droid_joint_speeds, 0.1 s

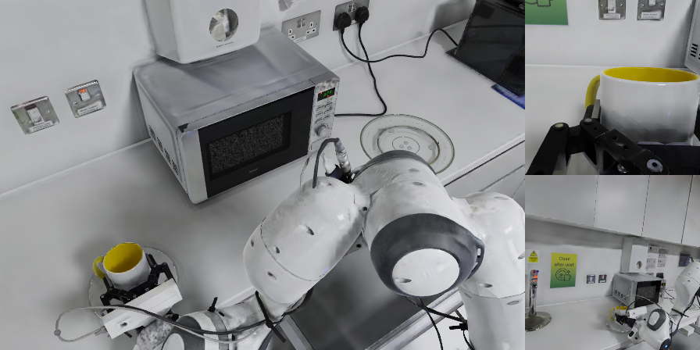R joints 26 32 32 -120 -129 101 -35, 546 464 82, 100 4 -5, 4 -100 1, 81. Camera -6 468 869, 58 -35 -73, -52 -86 0

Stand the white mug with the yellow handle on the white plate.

[0.02, 0.06, -0.02, 0.02, -0.02, -0.03, 0.02, 0.32]
